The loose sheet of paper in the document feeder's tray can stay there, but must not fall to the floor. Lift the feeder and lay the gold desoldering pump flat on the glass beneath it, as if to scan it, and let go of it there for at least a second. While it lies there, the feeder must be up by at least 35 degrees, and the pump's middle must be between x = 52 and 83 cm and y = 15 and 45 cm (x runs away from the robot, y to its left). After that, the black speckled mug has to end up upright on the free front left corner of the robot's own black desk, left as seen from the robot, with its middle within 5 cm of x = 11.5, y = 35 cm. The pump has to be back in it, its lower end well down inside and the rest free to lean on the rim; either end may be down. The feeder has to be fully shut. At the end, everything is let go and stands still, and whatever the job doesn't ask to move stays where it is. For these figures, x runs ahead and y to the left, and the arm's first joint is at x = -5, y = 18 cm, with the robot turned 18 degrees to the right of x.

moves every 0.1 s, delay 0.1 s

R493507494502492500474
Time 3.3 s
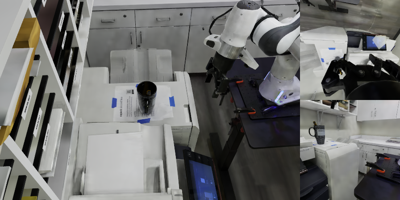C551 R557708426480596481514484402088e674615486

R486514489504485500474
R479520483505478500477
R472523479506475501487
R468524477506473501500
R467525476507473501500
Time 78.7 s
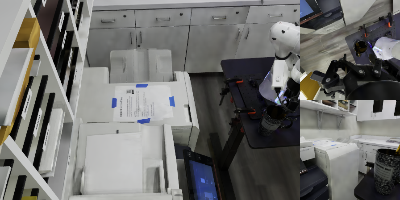C551 R635726421502600503533497594088e693629520

hold
hold
hold
hold
hold
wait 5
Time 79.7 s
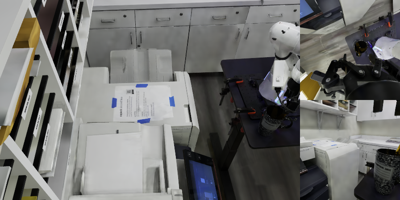C551 R636726421501600502534497594088e693629520

hold
hold
hold
hold
hold
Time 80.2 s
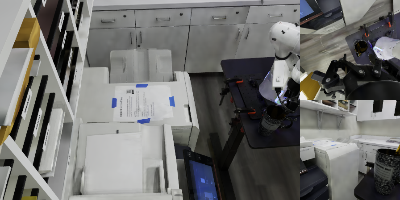C551 R636726420501600502534498594088e693628520

hold
hold
hold
hold
hold
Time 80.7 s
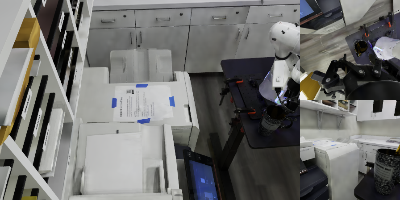C551 R636726420501600502534498594088e693628520

done
